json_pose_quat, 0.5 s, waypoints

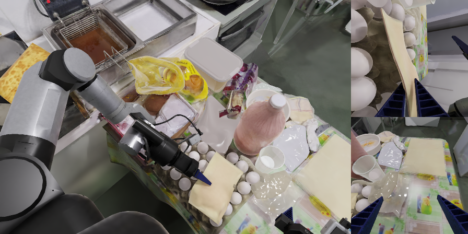R 438 -226 169, 80 12 -59, 13 -99 -1, 103. L 340 40 88, 32 -84 -44, -4 -48 88, 18. Camera 153 -3 821, 33 35 -88, 73 -69 0
{"right": {"position": [0.438, -0.226, 0.169], "rotation": [0.036, -0.890, -0.058, -0.451], "gripper": 0.103}, "left": {"position": [0.340, 0.040, 0.088], "rotation": [0.506, 0.847, 0.063, 0.150], "gripper": 0.018}}

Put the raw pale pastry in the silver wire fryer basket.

{"left": {"position": [0.336, 0.038, 0.102], "rotation": [0.504, 0.848, 0.064, 0.150], "gripper": 0.014}}
